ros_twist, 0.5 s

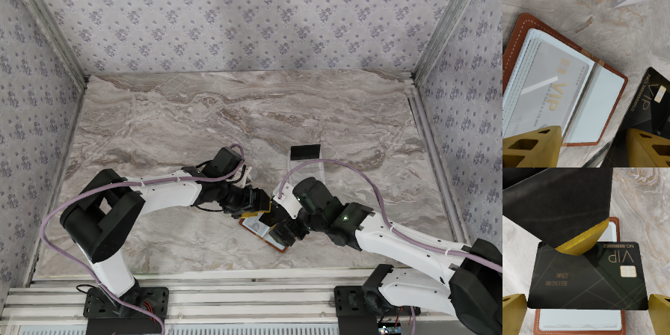R 194 -87 90, 38 49 -79, 80 -60 1, 84. L 220 -27 64, -7 -70 -71, -5 -71 70, 41. Camera -166 -7 970, 50 0 -87, 0 -100 -1

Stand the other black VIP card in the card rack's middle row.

right_twist: {linear: {x: 0.000, y: 0.000, z: -0.002}, angular: {x: 0.00, y: -0.01, z: -0.01}}
right_gripper: {position: 0.081}
left_twist: {linear: {x: 0.003, y: 0.002, z: 0.000}, angular: {x: 0.00, y: 0.00, z: 0.00}}
left_gripper: {position: 0.042}
